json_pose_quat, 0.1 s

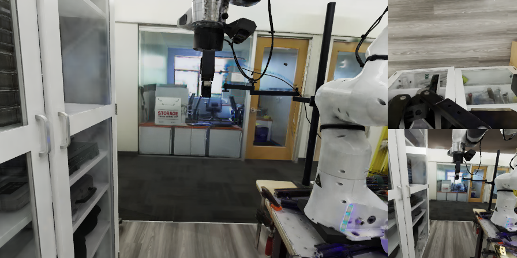R 376 5 318, -1 -1 -100, -2 100 -1, 89. Camera 383 568 346, 3 -98 -20, -100 -4 5
{"arm": {"position": [0.376, 0.005, 0.318], "rotation": [0.007, 0.012, -1.000, 0.007], "gripper": 0.089}}

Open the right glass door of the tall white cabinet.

{"arm": {"position": [0.438, 0.013, 0.311], "rotation": [-0.039, 0.033, -0.998, -0.020]}}
